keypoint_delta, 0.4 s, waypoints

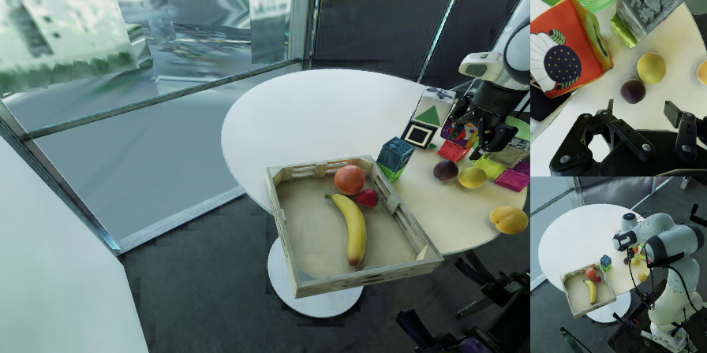R 483 399 483, 3 100 0, 9 -1 -100, 76. Camera 503, 0 72 69, 100 0 0

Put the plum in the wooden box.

R501577502496500504488500495
